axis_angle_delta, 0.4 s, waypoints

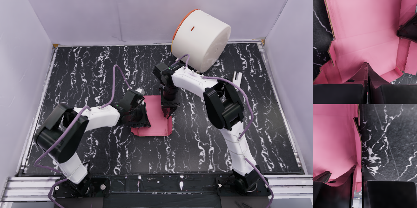R 320 -27 19, -2 10 -100, 1 -100 -10, 11. L 267 58 18, 38 -45 -81, -7 -88 46, 0. Camera -183 21 946, 51 0 -86, -1 -100 0

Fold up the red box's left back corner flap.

right position: 0.1 -0.1 0.5; rotation: 0.33 0.32 -0.89 1.0; gripper: 0.0
left position: -0.4 0.6 -0.6; rotation: 0.86 0.51 0.01 2.2
